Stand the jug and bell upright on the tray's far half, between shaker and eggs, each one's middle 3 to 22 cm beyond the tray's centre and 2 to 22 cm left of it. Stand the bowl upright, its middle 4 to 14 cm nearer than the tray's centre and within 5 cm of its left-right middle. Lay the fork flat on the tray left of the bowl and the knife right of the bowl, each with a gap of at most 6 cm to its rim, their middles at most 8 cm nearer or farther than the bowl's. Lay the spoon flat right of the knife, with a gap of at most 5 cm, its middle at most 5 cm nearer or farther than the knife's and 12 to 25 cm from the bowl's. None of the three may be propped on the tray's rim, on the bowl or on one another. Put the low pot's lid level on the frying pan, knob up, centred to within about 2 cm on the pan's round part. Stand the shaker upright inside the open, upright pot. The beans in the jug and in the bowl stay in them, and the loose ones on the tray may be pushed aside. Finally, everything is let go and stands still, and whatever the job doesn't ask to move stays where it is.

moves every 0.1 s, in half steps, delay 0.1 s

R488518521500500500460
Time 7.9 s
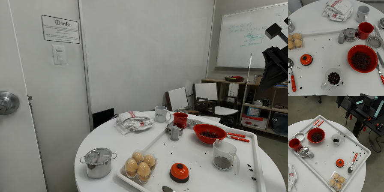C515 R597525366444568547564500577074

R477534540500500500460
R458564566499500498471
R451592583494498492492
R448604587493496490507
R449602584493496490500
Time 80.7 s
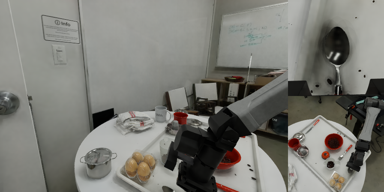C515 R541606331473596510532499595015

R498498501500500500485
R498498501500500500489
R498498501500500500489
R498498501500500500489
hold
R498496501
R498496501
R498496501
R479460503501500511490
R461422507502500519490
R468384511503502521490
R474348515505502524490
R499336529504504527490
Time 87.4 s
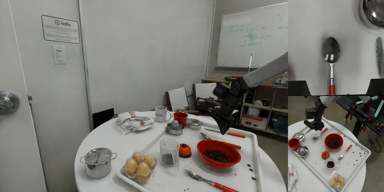C515 R604587416473594522556496583030

R627446548493480486500
R624492543488478484500
R603524544490478487500
R560542529491482491500
R531542518493484494500
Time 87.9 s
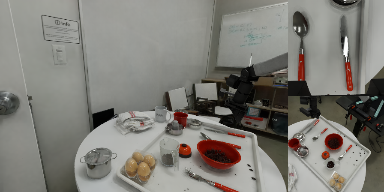C515 R629584425481597513551499586030

R510526515497488499500
R501512515500492500500
R498502510
R499500507
hold
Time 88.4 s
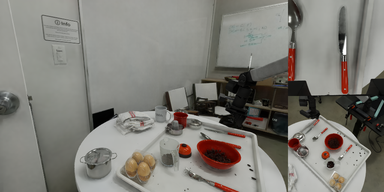C515 R630588427481598510546500589030

hold
hold
hold
R490514520505500506500
R478526542510500511500
R470548543508498512500
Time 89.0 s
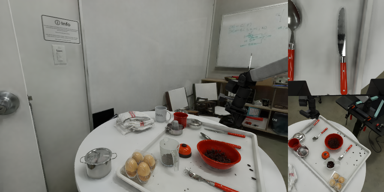C515 R629589430479597512546499589030

R466564532505498511500
R471564514502498508500
R475558503
R480542501
R484534499500500500500
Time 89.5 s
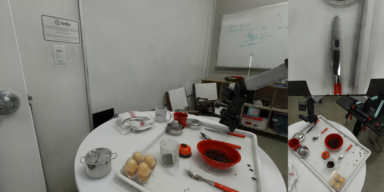C515 R626602434475596514545499589030

R484530494
R484530494
R484518499
R484506499
R482502500
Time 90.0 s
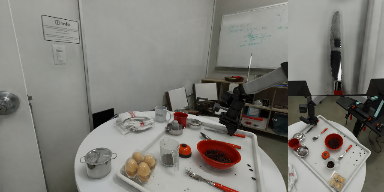C515 R626606434475596512545500589030

R482502500
R484502499
R482502500
R486502498
R491502495
hold
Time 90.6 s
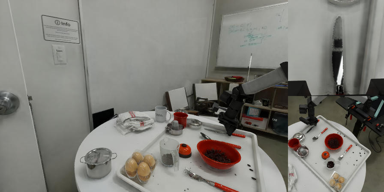C515 R623606434475596513544499590030

R504502498
R506502499
R505502497
R505502497
R505502497
R505502497
R505502497
R504502498
R503502496
R503502496498500501470
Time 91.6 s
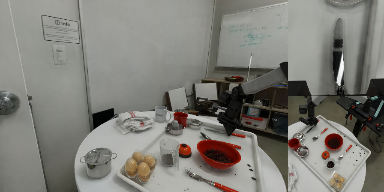C515 R623606434475596514545499589030

R503502496498500501470
R501502497498500501484
R499502498498500501489
R499502498498500501489
R499502498498500501489
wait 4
R493462519508500503490
R487424537519500507490
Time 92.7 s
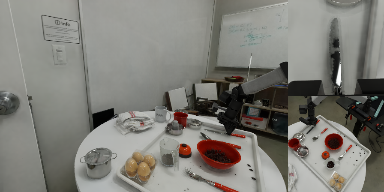C515 R623606434475596513545499589011

R484384532520500506490
R482344528521500508490
R477326507524502509490
R471324494529504510490
R445360455522508509490
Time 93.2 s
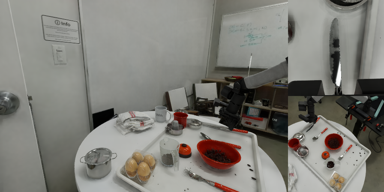C515 R623591432474595516546497589011

R421406427512510507490
R390452399502514504490
R375474387499518503490
R391510401498520501490
R412536418500522500490
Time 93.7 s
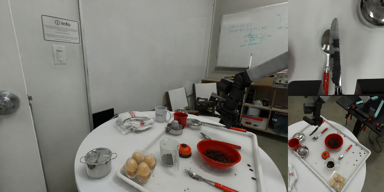C515 R602589410473595514548500588011

R453542453504520500490
R486548476504518498490
R510548493503516496490
R518548496501512497490
R520540495500508496490
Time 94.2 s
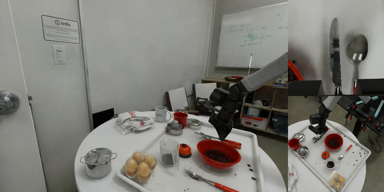C515 R596599403474595516554501584011

R516530497500506496490
R513520505
R512514507
R511506508
R511502508
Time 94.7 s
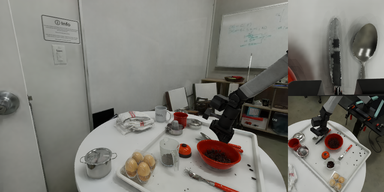C515 R597605401476596514555501584011

R509498509
R509496509
R509496509
R507496510
R507494510
R503494507
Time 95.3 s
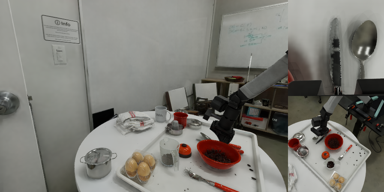C515 R598606401477596515556500583011

R500492504
R497492504
R497492504
R497492504
R497492504
R497492504
R497492504
R497492504
R497492504
R497492504
R497492504500500500519
R497492504500500500519
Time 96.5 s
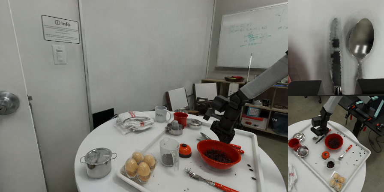C515 R599606402477596516556500583011

R497492504501500502518
R497492504
R497494504
R499494503
hold
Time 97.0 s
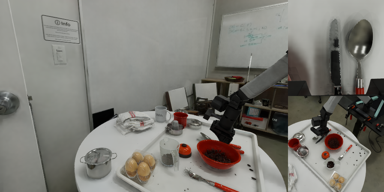C515 R599605402477596516556500583030

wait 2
R495468509506500504500
R490440516510500506500
R486406527516500510500
R484392532519500513500
R491368527519504513540
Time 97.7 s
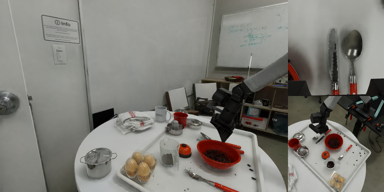C515 R597592405472593523557497582030

R497350521517508512540
R512372497504518505530
R522400481496526500508
R530450466486526493500
R529486464482524491500
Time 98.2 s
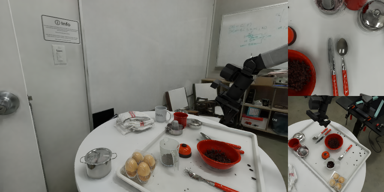C515 R601567402473593525564497577074

R521502474485518492500
R514502482490514494500
R503500496496508497500
R499500503
R496498506
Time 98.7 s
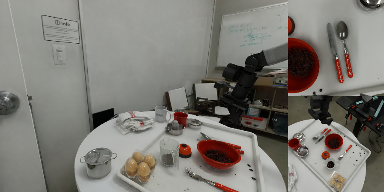C515 R605567397480596519570500572074

R496498506
R496498506
R496498506
R496500506
R497502504
R498504501
